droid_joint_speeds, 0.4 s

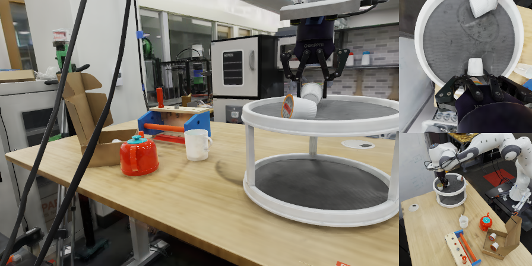R joints -9 36 -24 -78 12 109 -42, 622 -327 202, -8 0 -100, -12 99 1, 50. Camera -15 -446 288, 80 54 -26, 54 -84 -6

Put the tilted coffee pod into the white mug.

[-0.01, -0.06, 0.01, 0.02, -0.02, -0.06, 0.00, 0.89]
